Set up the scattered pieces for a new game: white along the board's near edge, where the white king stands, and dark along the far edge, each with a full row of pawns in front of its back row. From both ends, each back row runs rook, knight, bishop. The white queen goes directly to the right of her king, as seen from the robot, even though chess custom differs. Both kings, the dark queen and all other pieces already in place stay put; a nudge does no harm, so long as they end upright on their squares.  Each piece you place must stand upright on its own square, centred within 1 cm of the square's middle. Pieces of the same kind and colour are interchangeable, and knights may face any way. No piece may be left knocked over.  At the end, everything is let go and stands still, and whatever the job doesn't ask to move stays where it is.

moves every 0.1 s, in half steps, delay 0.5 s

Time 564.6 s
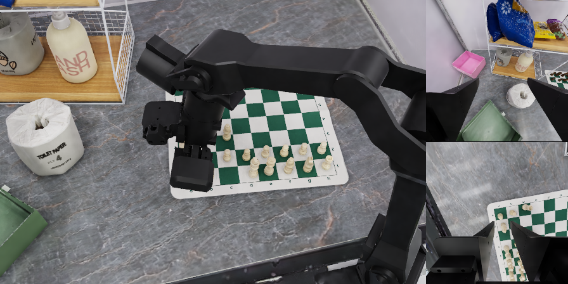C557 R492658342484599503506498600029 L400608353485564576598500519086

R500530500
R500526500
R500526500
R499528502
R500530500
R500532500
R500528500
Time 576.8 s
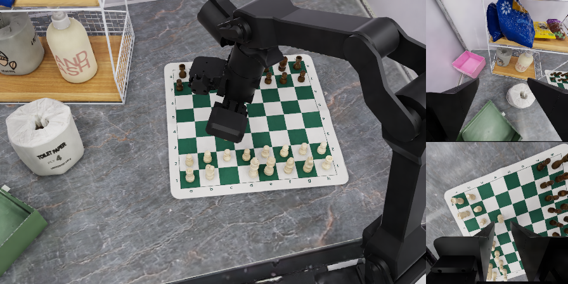C557 R508661367483598505523499597028 L400608353485564576598500519086

R502530501
R502530499
R501532498
R501520498
R502512501
R502510501
R500510500
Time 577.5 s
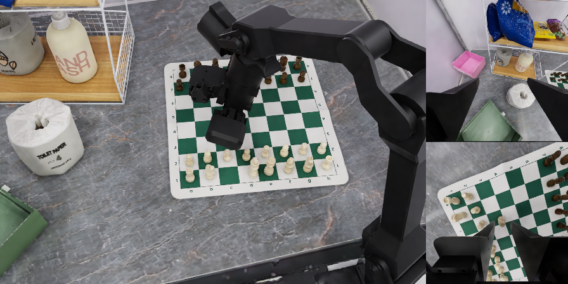C557 R508667367483598505523499597028 L400608353485564576598500519086

R500506500
R501504498500500500472
R500504500500500500472
R501484498500500500487
R501468498500500500490
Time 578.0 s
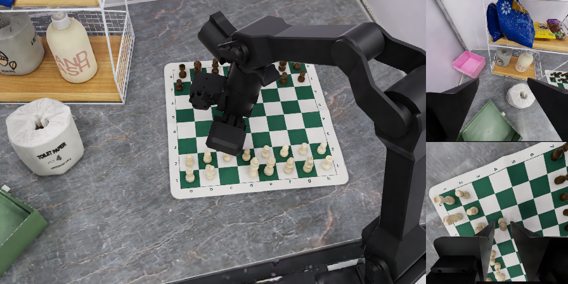C557 R508671367483598505523499597028 L400608353485564576598500519086

R502456473500500500490
R505454449500500500490
R503454434
R505454435
R503474461
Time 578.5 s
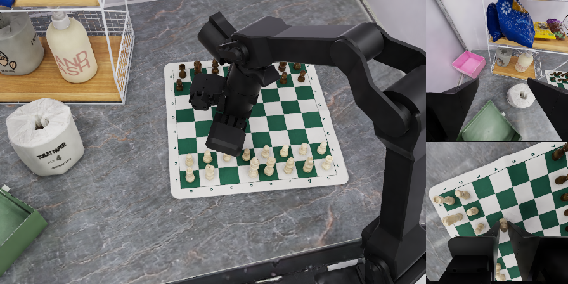C557 R508670366483598505523499597011 L400608353485564576598500519086

R502492486
hold
hold
hold
hold
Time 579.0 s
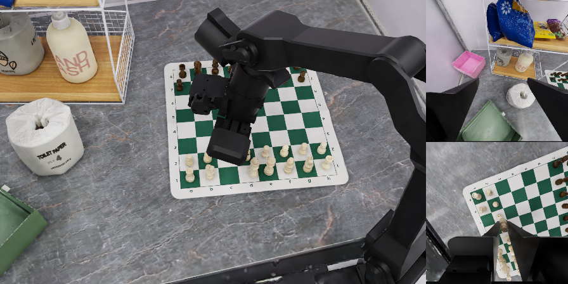C557 R509659355483598505522499597011 L400608353485564576598500519086

R500510492
R500520485
R501524482
R501522482
R500516485
R500516485
